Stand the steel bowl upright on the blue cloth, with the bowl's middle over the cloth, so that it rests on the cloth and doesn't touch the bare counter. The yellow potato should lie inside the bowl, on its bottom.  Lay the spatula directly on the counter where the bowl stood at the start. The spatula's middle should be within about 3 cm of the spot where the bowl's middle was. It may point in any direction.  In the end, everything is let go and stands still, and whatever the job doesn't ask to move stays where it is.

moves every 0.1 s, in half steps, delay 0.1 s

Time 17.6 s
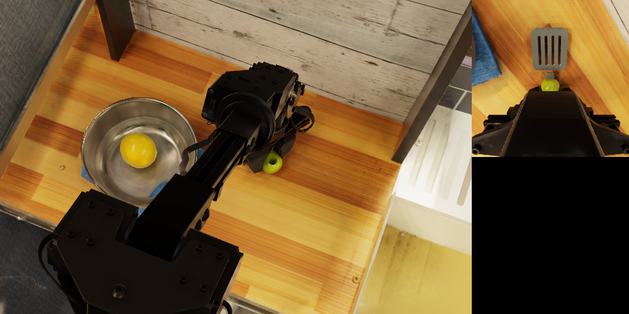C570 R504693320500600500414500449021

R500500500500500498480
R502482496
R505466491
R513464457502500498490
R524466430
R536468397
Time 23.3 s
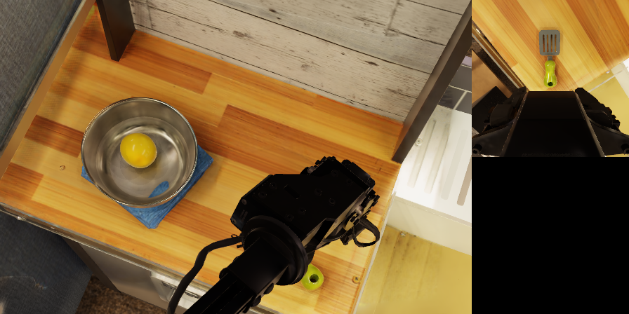C570 R513669289501600500414500448049

done
